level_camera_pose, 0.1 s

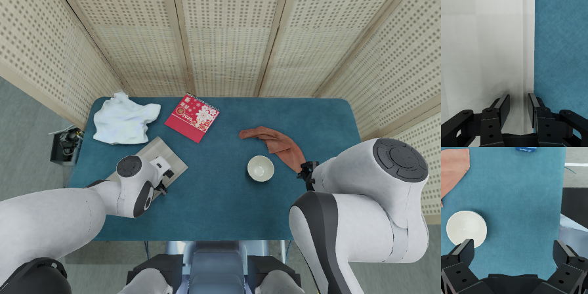R 250 573 78, 1 100 0, -2 0 -100, 85. L -255 856 145, -1 100 0, 71 0 -70, 24. Camera 881, 1 93 36, 100 -1 0
R563643270501600500498500400085 L436714286499600500571500430024

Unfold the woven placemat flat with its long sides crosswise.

L436714286499600499571500430024
